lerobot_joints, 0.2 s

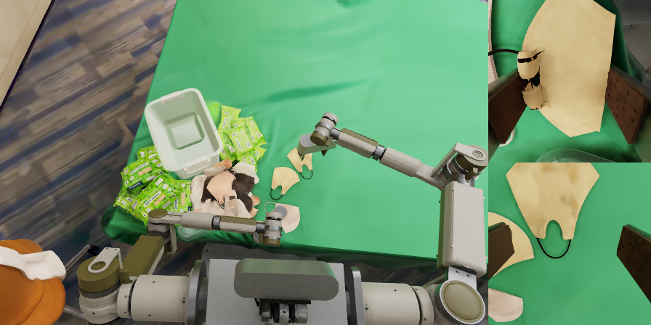R joints -15 70 -80 -103 -83 -135, 528 -194 97, 0 -1 -100, 26 -96 1, 84. L joints 48 94 -94 -43 97 35, 231 -18 12, 0 1 -100, -75 66 0, 57. Camera 43 57 1278, 35 2 -94, 3 -100 -1
{"right_j1.pos": -15.1, "right_j2.pos": 69.7, "right_j3.pos": -79.8, "right_j4.pos": -103.3, "right_j5.pos": -82.8, "right_j6.pos": -134.8, "right_grip.pos": 100, "left_j1.pos": 47.9, "left_j2.pos": 94.1, "left_j3.pos": -94.3, "left_j4.pos": -42.5, "left_j5.pos": 96.6, "left_j6.pos": 35.5, "left_grip.pos": 68}

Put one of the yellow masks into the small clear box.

{"right_j1.pos": -15.1, "right_j2.pos": 69.7, "right_j3.pos": -79.8, "right_j4.pos": -103.3, "right_j5.pos": -82.8, "right_j6.pos": -134.8, "right_grip.pos": 100, "left_j1.pos": 47.3, "left_j2.pos": 94.1, "left_j3.pos": -94.9, "left_j4.pos": -43.2, "left_j5.pos": 96.9, "left_j6.pos": 35.0, "left_grip.pos": 62}
